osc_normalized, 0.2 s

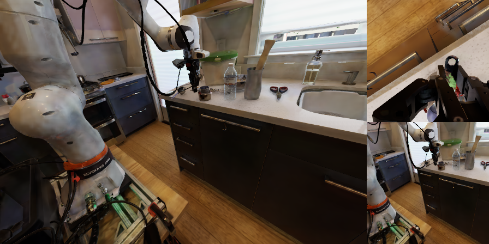R 589 -19 77, 3 3 -100, 58 82 4, 17. Camera -16 -496 314, 61 61 -50, 65 -75 -13

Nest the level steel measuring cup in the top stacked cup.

[-0.004, -0.005, -0.037, 0.101, -0.104, -0.002, 1.00]
